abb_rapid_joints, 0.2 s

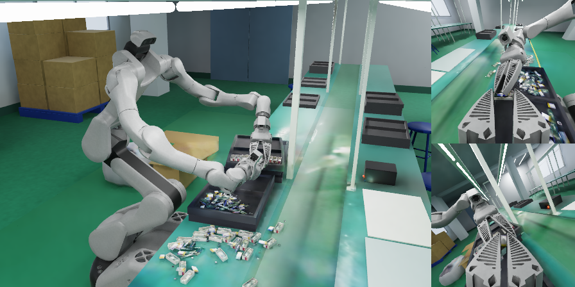R joints -9 -35 -63 -61 65 -6 61, 541 74 196, 9 99 -12, 87 -14 -48, 15. L joints 26 47 26 -94 -17 24 -68, 536 81 183, 16 -78 -61, -98 -19 0, 55. Base. Camera 929 -1559 886, -33 88 -34, 94 35 0
T_ROB_R: MoveAbsJ [-9.2,-34.8,-62.9,-60.9,65.2,-6.1,61.0], vmax, fine, tool0;
T_ROB_R: g_MoveTo 15.3;
T_ROB_L: MoveAbsJ [26.0,47.5,25.8,-94.5,-17.4,24.4,-67.8], vmax, fine, tool0;
T_ROB_L: g_MoveTo 55.5;
Set_base [0.0,0.0,0.0];

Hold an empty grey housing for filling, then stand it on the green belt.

T_ROB_R: MoveAbsJ [-9.0,-35.0,-63.1,-61.4,64.9,-6.5,60.4], vmax, fine, tool0;
T_ROB_R: g_MoveTo 0.0;
T_ROB_L: g_MoveTo 42.8;
Set_base [-0.1,0.0,0.0];
